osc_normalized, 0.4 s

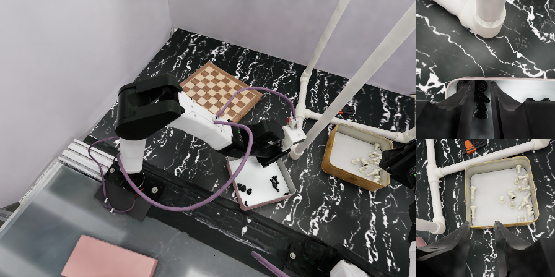R 269 -321 236, 90 -1 -43, -8 -98 -16, 30. L 263 -84 38, 51 -60 -61, -76 -65 1, 18. Camera -120 -10 712, 45 20 -87, 42 -91 1

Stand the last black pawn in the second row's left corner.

[0.000, 0.000, 0.000, 0.000, 0.000, 0.000, 0.36, 0.001, 0.003, 0.000, 0.000, 0.000, 0.000, 0.96]
